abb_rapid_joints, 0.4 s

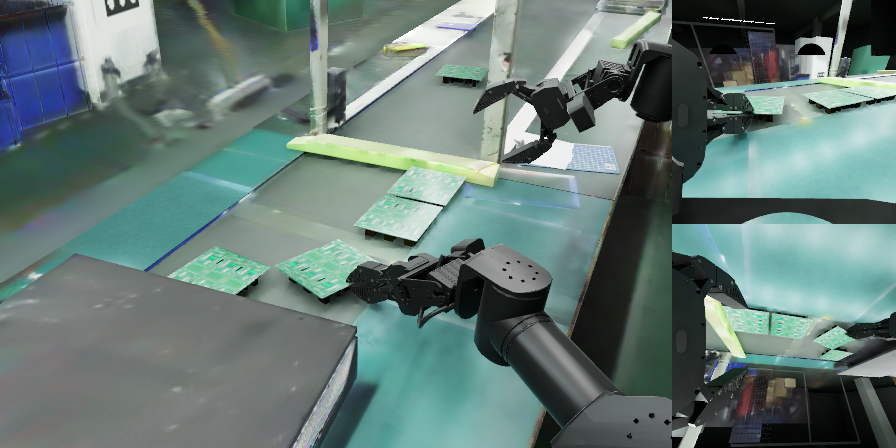R joints 15 -67 5 -151 37 44 46, 463 -230 162, 80 18 -57, 56 13 82, 108. L joints -11 44 -33 -115 -53 18 -32, 550 138 27, 84 -32 -43, -39 18 -90, 6. Camera 155 971 664, 40 -77 -50, -89 -46 -1
T_ROB_R: MoveAbsJ [14.9,-67.4,5.4,-151.4,36.9,43.8,46.0], vmax, fine, tool0;
T_ROB_R: g_MoveTo 107.8;
T_ROB_L: MoveAbsJ [-11.3,43.7,-32.6,-114.7,-53.1,18.1,-31.7], vmax, fine, tool0;
T_ROB_L: g_MoveTo 6.3;

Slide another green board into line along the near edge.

T_ROB_R: g_MoveTo 107.6;
T_ROB_L: MoveAbsJ [-10.0,38.9,-35.3,-117.4,-60.5,27.4,-35.6], vmax, fine, tool0;
T_ROB_L: g_MoveTo 0.0;
